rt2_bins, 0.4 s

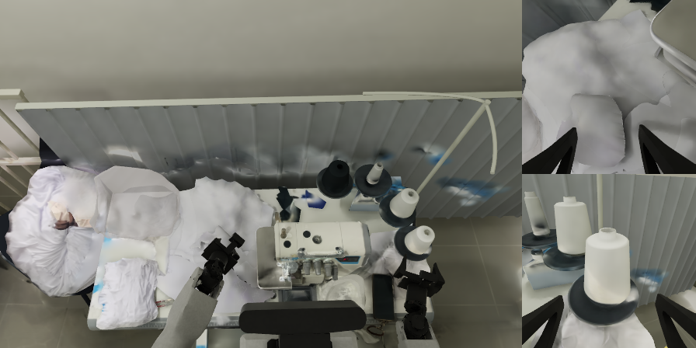R 398 -442 74, 93 -35 -13, -35 -94 1, 89. L 484 184 20, 69 -15 -70, -56 -73 -39, 57. Camera 66 53 1250, 49 0 -87, -2 -100 -1

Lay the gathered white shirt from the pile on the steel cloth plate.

0 128 128 128 128 128 128 0 126 129 120 129 129 130 96
